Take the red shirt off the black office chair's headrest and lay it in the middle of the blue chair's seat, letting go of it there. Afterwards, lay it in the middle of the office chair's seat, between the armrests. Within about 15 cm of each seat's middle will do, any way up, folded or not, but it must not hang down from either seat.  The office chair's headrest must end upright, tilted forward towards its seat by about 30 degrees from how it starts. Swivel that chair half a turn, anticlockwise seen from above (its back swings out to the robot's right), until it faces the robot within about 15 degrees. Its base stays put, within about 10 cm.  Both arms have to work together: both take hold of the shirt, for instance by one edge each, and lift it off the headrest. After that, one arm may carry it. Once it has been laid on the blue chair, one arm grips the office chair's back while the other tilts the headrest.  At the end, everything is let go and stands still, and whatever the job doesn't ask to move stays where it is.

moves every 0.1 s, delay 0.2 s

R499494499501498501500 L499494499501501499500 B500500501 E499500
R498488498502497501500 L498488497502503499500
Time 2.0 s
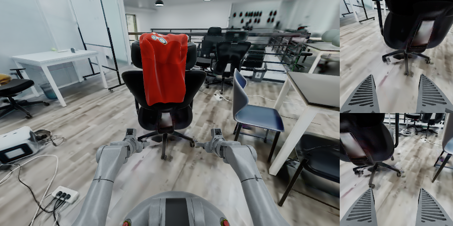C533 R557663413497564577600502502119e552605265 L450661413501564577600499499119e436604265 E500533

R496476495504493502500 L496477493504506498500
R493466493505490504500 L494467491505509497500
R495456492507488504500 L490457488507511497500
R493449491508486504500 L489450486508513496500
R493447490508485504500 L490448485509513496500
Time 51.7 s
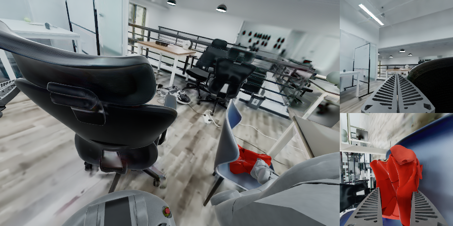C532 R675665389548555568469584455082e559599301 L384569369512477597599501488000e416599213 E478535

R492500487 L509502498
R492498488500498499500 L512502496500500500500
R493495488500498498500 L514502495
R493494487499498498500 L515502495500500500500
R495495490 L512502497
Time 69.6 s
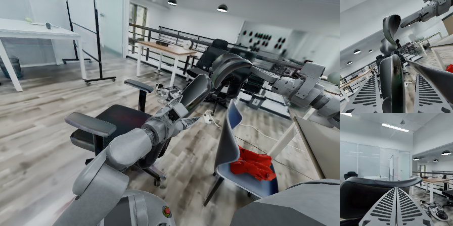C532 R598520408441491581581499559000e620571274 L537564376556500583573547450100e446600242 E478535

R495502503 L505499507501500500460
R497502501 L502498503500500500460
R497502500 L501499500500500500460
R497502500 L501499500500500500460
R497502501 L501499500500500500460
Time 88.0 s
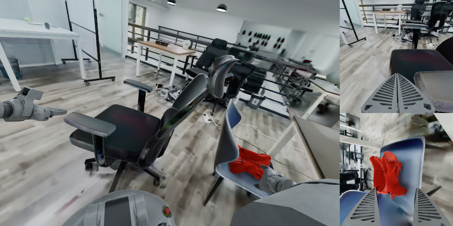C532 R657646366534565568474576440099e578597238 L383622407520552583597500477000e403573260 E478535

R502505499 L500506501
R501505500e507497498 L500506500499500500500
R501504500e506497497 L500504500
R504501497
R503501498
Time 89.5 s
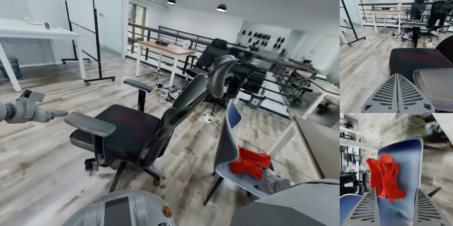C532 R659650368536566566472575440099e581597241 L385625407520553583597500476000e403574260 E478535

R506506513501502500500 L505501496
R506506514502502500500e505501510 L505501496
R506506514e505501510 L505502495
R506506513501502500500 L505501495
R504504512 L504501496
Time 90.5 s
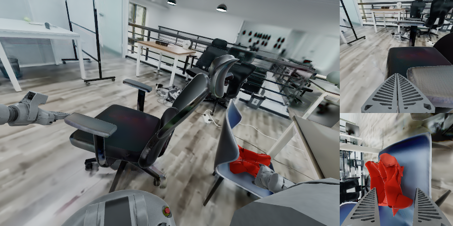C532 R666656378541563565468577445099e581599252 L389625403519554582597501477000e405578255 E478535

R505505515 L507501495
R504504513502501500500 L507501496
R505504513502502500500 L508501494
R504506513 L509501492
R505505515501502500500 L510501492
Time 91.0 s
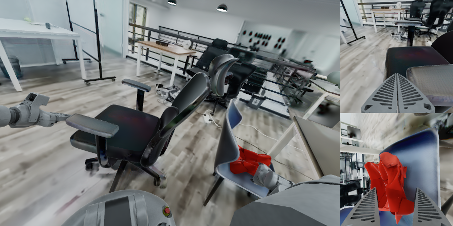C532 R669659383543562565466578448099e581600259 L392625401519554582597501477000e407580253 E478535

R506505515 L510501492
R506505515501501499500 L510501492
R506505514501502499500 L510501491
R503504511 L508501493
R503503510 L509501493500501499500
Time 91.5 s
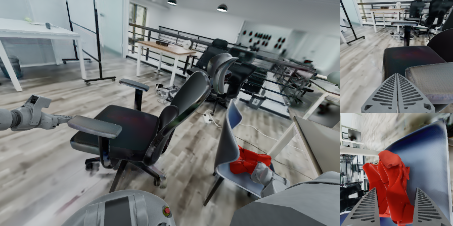C532 R673663389546561564464579450099e582600267 L397625398520554582597501476000e409584249 E478535

R504503510 L511501491
R503503512 L513500490
R503503513501500500500 L514501490
R503503512 L514501490
R503504512 L513501490
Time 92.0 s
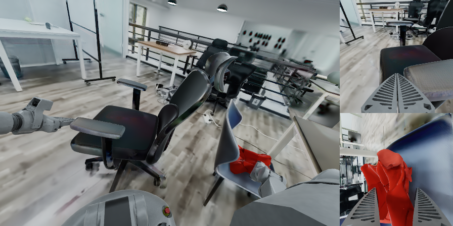C532 R676665392547561564464579451099e582599272 L402625394520554582597501475000e410586245 E478535

R502503511 L511501491
R501502510 L511501491500501500500
R501502510 L511500491
R501502510 L513501490
R501502509 L514501490
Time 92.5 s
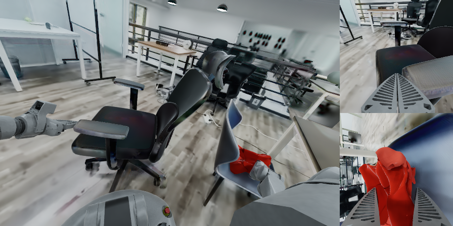C532 R678667396547561564464579451100e584598277 L408625390521553582597501475000e413589241 E478535

R501502509 L514502490
R501502510 L514502491
R501502510 L514502491
R499501508 L510501493
R498500506501499500460 L511501494
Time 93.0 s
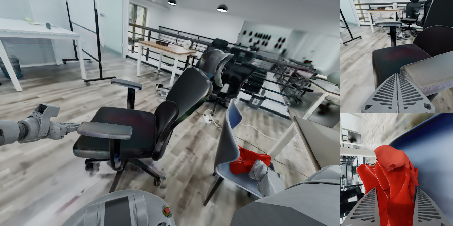C532 R680669398547561564464579451100e585597281 L414625386521553582597501475000e416591237 E478535

R498499505501499500460 L513501493500501500500
R498499505501500500460 L515501493
R498499505501500500460 L517502492
R498500504500500500460 L517501492
R499501504500499500467 L516501492
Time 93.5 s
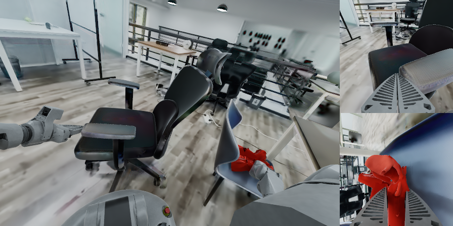C532 R680669400547560564464580452039e585596282 L419625384521553582597501474000e418593234 E478535

R499501504500499500467 L515501492500501499500
R498500504500499500467 L510501495
R497499504 L510501496
R497499504 L513501495
R497499504 L517501494
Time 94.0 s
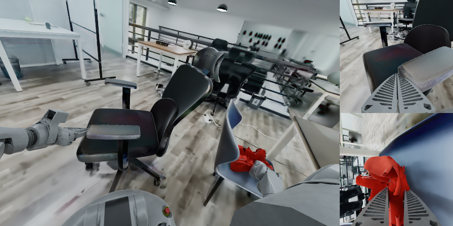C532 R681670400547560564464580451039e585596283 L425625381522553582596501474000e421595232 E478535

R497499504 L519501493
R498499502 L518500493
L516500494500501499500
L515500494
L509500496
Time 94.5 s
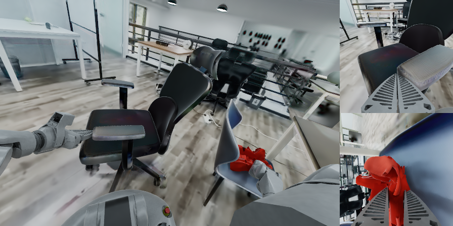C532 R680669401547560565464580451039e585596283 L433625379523553582596500473000e424596230 E478535

L511500496
L514500496
L517500496501501500500
L519500496
L517500496
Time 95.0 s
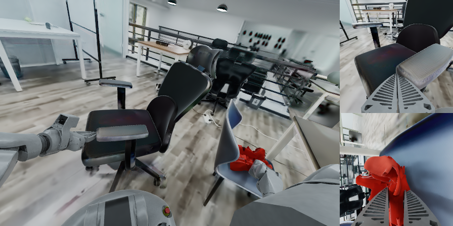C532 R680669401547560565465580452039e585596283 L439625377523553582596501472000e427598228 E478535

L516500496
L515500496
L511500497
L511500498
R500499500 L513500498500501499500
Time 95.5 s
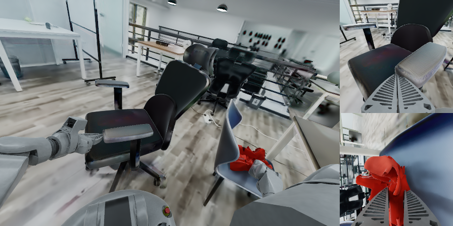C532 R680669401547560565464580451039e585596283 L445625376524552582596501472000e430599227 E478535

L516499498
R501499499 L518499497
R501499499 L518499497
R501498499 L517499498
R501498499 L516500498
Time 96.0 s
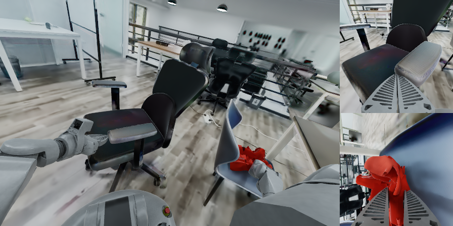C532 R680669401547560565465580451039e585596283 L452625375525552582596500471000e432600227 E478535

L510500498
R502496499500500498490 L511499499501501499500
R502492499500499497490 L513499500
R501491499500499497490 L515500500
R501491498499499497490 L518499500
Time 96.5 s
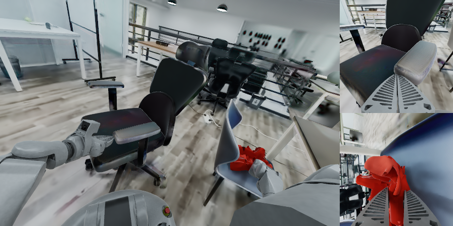C532 R680666401547559565467581451039e585596282 L458625375525552582596501471000e436600227 E478535

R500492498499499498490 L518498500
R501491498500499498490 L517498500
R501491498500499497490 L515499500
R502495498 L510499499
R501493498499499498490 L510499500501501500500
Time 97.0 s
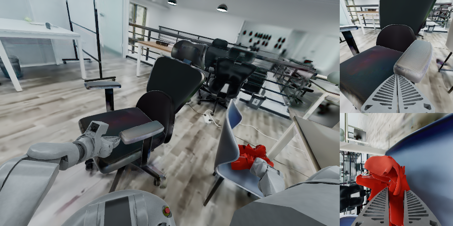C532 R680662401548557566472582450039e585597279 L466625376525551582595500470000e439601228 E478535

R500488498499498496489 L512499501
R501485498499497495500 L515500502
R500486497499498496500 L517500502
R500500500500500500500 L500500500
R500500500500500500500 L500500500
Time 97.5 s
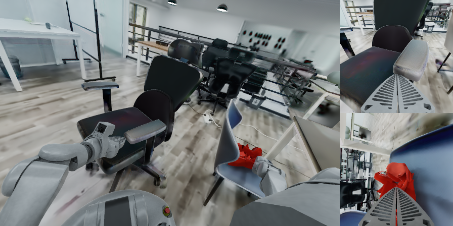C532 R679656400549555567479583448000e586597275 L472625377526551582595501470000e441602228 E478535

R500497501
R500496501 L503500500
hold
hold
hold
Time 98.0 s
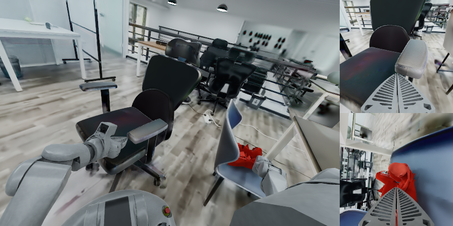C532 R679657400549555567479583448000e586597274 L472625377526551582595501469000e441602228 E478535

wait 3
R498499497500500500514 L501500500500500500521
R496499494500500500506 L502500501500500500521
R494500489500500500507 L505500501500500500509
R493500487 L506499501
R493500485 L507499500
R495500488 L506499500
R495500488500502501525 L507499501500500500493
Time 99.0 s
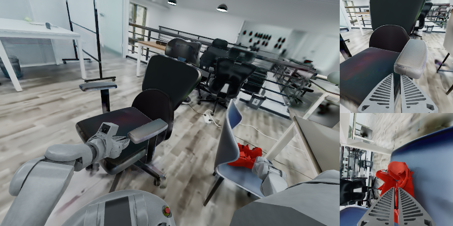C532 R675655397549555568480583448007e585598269 L474625377526551582595501470015e442602229 E478535

R494500487500502502525 L508499501500500500493
R493500486500501502513 L507499501
R493500485500501502500 L506498501
R494500487 L506498501
R494500488500501503538 L508499501
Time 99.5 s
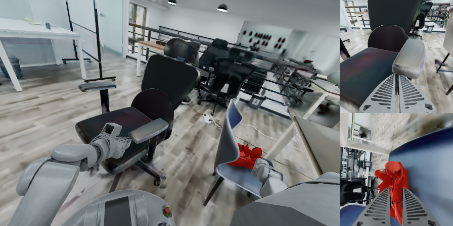C532 R671655391548556567477582448031e582599262 L477625377525551582595501470005e444602229 E478535

R493500487500502504538 L510499502501501499500
R492499487500502504519 L512499502
R492500487500502504500 L512498502
R496500490500501503500 L510498501
R496500490500501503531 L511499503500501499494
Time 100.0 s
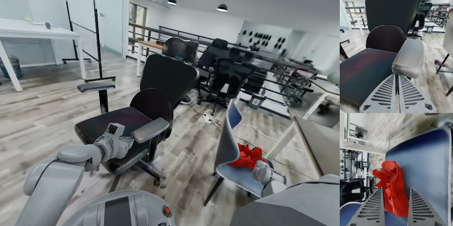C532 R667654386546559566472581448067e580600258 L480625378525550583595501470005e446602230 E478535

R494500490500501504531 L513499505500501499494
R493500489500502504515 L515498505e511500504
R495500490500502503500e492501496 L515497505e512500503
R497501492500501502512 L515497505501501499500
R497500496500501502512 L516497506
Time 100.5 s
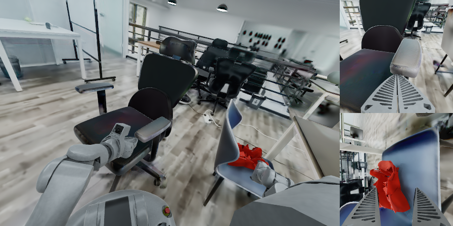C532 R665654381544562565467579448095e579600254 L485626380526550582595501469000e449602232 E478535

R498500497500501501507 L517498507
R499499496 L517497507502501500500
R499500496500500501500 L514497505
R500501497 L513497506
L513499507
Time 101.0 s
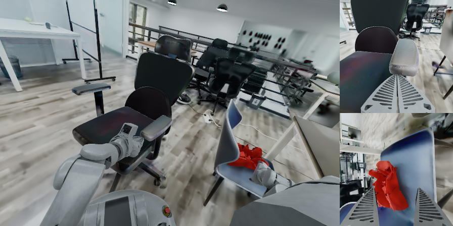C532 R663654379543562565466578448106e577600253 L492625383527549583595501468000e453602234 E478535

L514498508
L514498507501501499500
L514497507e499499507
L515497508e498499509
L515497508
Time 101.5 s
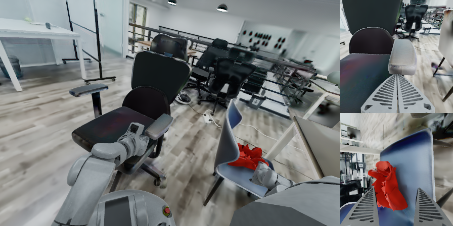C532 R663654379543563565465578448106e578600253 L498626386527548583595501468000e456602237 E478535

L514498508
L515498509501501499500
L514497508
L514497508
L514497509501501500500e497498511
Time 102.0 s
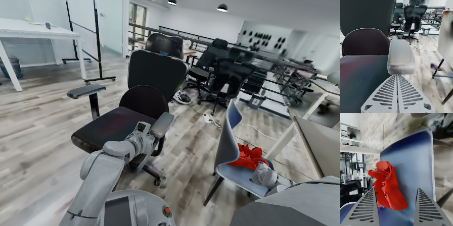C532 R663654379543563565465578448106e578600253 L505625390528548583595501468000e457601242 E478535

L515497510e495497512
Re505498497 L513497510502501500500
Re505498497 L511497510
L512497510
L513497510
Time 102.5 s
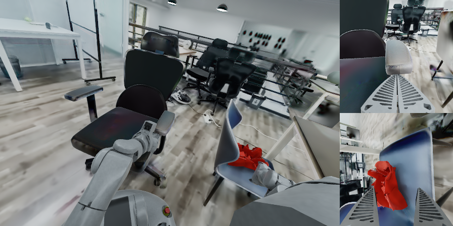C532 R663654379543563565465578447106e578600252 L511626394529547584594501467000e457599247 E478535

L513497511501501499500e496496514
L513497511e493496515
L510497511
L510497511
L511496511
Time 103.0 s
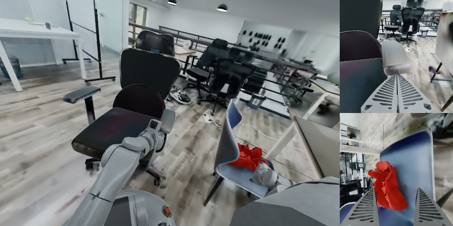C532 R663654379543563565465578448106e579600252 L516626399530546584594501466000e457597252 E478535

L512496512501501499500e496495514
L513496512e493494515
L509497512
L508497512502501500500
L510497513
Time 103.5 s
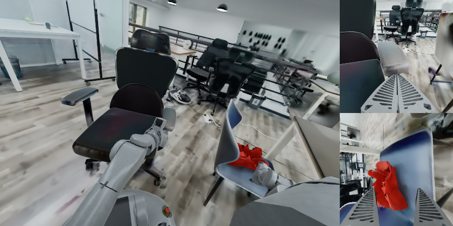C532 R663654379543563565465578448106e579600252 L522625404531546584594500466000e457595259 E478535

L510497513
L511496512e495491517
L511496512e493491518
L505497514
Re505498497 L505497514502500500500
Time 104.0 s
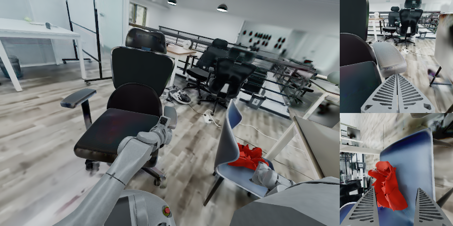C532 R663654379543563565465578448106e579600252 L527625409532544584593500464000e457591265 E478535

Re505498497 L508496514
R502499499 L508496512e496490516
L507496510e493490516
L502498510
L498496502
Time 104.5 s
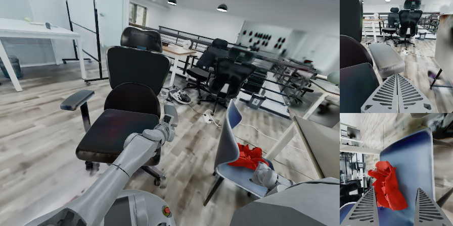C532 R663654379543563565465578448106e580599251 L531625415532543584593500464000e457588270 E478535

L496492493
L497494491
L496497490e487503497
L495495488e485504496
L491493489
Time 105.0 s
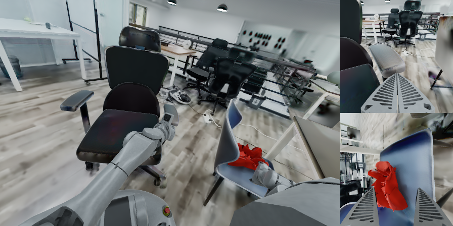C532 R663654379543563565465578448106e580599251 L531623412532543584593500464000e455588270 E478535

L494494487
L496496487
L495495488500501500514
L494493489500501500506
L493493489500500499500
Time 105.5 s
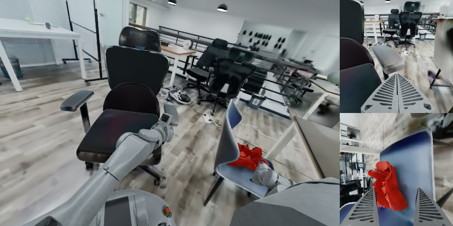C532 R663654379543563565465578448106e580599251 L527619407532543585594501465002e450591267 E478535

L492493490
L493495491e490503494
L492493493501500500506
L490491495502500500506
L490491494502500500505
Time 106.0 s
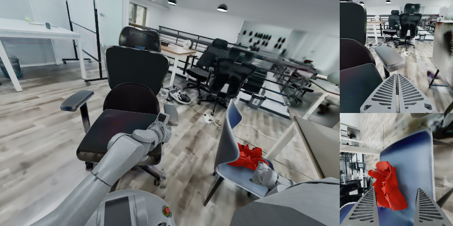C532 R663654379543563565465578448106e580599251 L523615403532542585594500465003e447593263 E478535

L490492494
L490492495501500499500
L491492495501500499507
Re505498497 L491492494501500499507
Re505498497 L490491494
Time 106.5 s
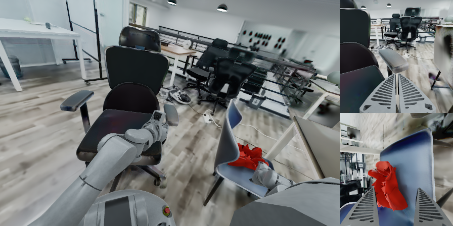C532 R663654379543563565465578448106e580599251 L518611401531539587594501466008e443594260 E478535

R502499499 L490491494501500499500
L491492494
L492492494501500499506
L491491494501500500506
L491492494501500500500
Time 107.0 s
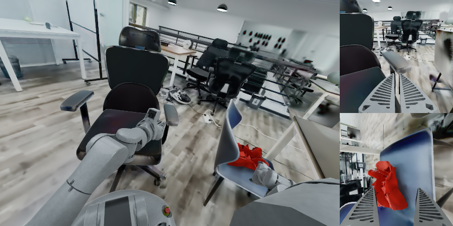C532 R663654379543563565465578448106e581599251 L512606398531537588594501467013e440595256 E478535

L491492494
L492492494501500499500
L495495496
L496496496501500499509
L495493496501500499509
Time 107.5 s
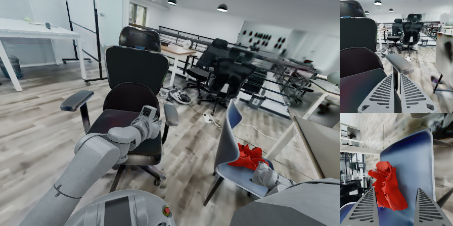C532 R663654379543563565465578448106e581599251 L508603396530535589595502467015e438596254 E478535

L495493496501501499505
L495494496
L495495497
L496496497501500500500
L497496497
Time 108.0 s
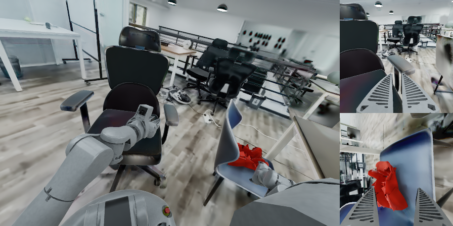C532 R663654379543563565465578448106e581599251 L505600395530533589595501467022e436596252 E478535

L497495497
L496495498
L497497498
L498497497
L498497497501500499500
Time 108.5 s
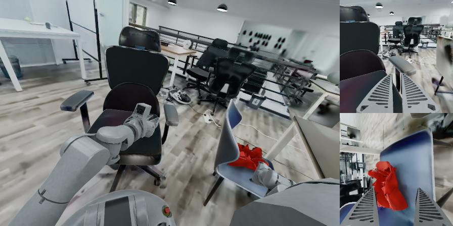C532 R663654379543563565465578448106e581599251 L503598394530533590595502468022e435596250 E478535

L498497497
L497496498
L497495498
L498497497
L498497497
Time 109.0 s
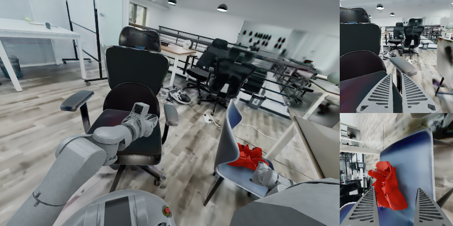C532 R663654379543563565465578448106e581599251 L501597393529531590595502468022e434596249 E478535

L498497497
L500498498
hold
hold
hold
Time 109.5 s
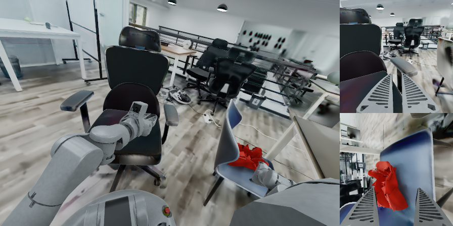C532 R663654379543563565465578448106e582599251 L500596392530532590595501468022e433596249 E478535

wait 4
R501502504499501501500
R503503509497501502500
R505505519495501504500
R508505526493501506500
R509504532492501507500
